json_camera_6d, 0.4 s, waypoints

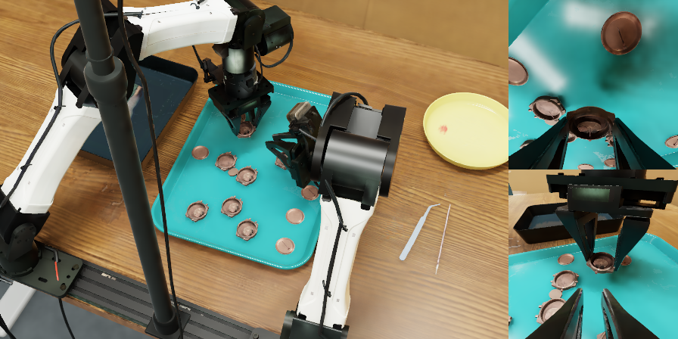R 36 -47 1183, -79 -29 54, 58 -65 49, 13. L -19 -82 1228, 4 69 72, 84 -42 35, 37. Camera 999, 0 -59 -81
{"right": {"position": [0.036, -0.047, 1.183], "rotation": [-0.205, -0.703, -0.681, 0.581, -0.648, 0.493], "gripper": 0.013}, "left": {"position": [-0.019, -0.082, 1.228], "rotation": [-0.539, -0.592, 0.599, 0.841, -0.415, 0.347], "gripper": 0.037}}

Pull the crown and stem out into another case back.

{"right": {"position": [0.019, -0.060, 1.198], "rotation": [-0.198, -0.711, -0.675, 0.580, -0.640, 0.504], "gripper": 0.014}, "left": {"position": [-0.018, -0.085, 1.209], "rotation": [-0.769, -0.417, 0.485, 0.631, -0.617, 0.470], "gripper": 0.026}}
